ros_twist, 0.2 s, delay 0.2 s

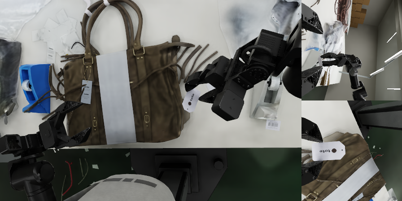R 284 -174 187, -28 58 -76, 61 72 32, 41. L 246 130 284, 38 -92 12, -92 -36 18, 72. Camera 303 -213 850, -4 25 -97, -8 -97 -25

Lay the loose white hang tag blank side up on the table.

right_twist: {linear: {x: -0.052, y: 0.075, z: 0.135}, angular: {x: 0.30, y: 0.51, z: -0.94}}
right_gripper: {position: 0.035}
left_twist: {linear: {x: -0.017, y: -0.276, z: 0.037}, angular: {x: -0.55, y: -0.36, z: -0.62}}
left_gripper: {position: 0.063}
